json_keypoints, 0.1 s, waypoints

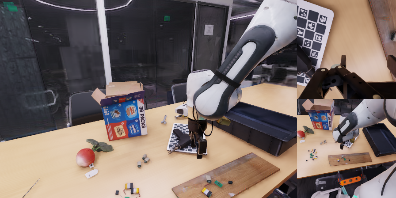R 459 54 85, -4 -5 -100, -89 46 2, 71. Camera 106 480 506, 83 -46 -32, -49 -87 -2
{"arm": {"points": [463.9, 59.5, 204.6, 499.1, 32.9, 84.1, 418.8, 75.0, 85.5]}}

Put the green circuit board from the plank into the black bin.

{"arm": {"points": [414.1, 68.9, 211.8, 457.8, 54.8, 92.0, 369.5, 76.4, 91.7]}}
